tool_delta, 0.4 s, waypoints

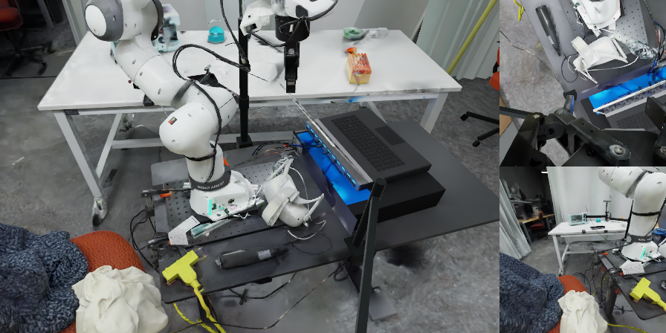R 100 400 728, 6 100 0, 12 -1 99, 88. Camera 888, 0 68 73, 100 0 0

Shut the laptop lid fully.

R478661492497496452500
